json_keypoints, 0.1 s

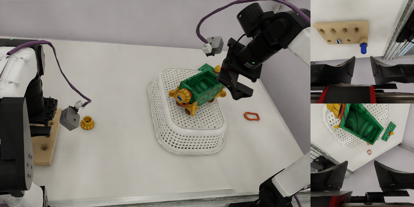R 282 -226 253, 37 7 -92, 85 -42 31, 91. L 213 349 122, -1 1 -100, -100 8 1, 53. Camera -249 190 731, 66 -24 -71, -15 -97 19
{"right": {"points": [237.7, -234.7, 363.9, 235.2, -203.0, 235.7, 329.7, -248.9, 270.2]}, "left": {"points": [215.1, 347.4, 241.8, 177.2, 351.6, 122.4, 249.7, 345.5, 121.3]}}

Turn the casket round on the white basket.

{"right": {"points": [266.8, -199.1, 367.0, 251.9, -203.8, 235.8, 356.9, -201.8, 270.4]}, "left": {"points": [211.0, 347.5, 251.8, 173.6, 351.7, 132.1, 246.6, 345.5, 131.5]}}
